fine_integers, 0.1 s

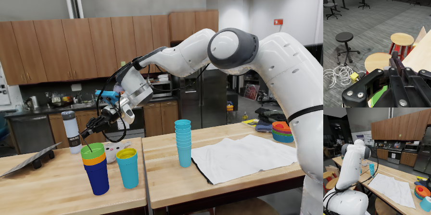R 439 600 265, -51 79 -34, 84 55 -1, 8. Camera -215 454 491, 94 -24 -24, -27 -96 -9
43946,60049,26532,-9461,-17352,-6541,845

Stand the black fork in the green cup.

44200,60592,24205,-9313,-17109,-6695,0
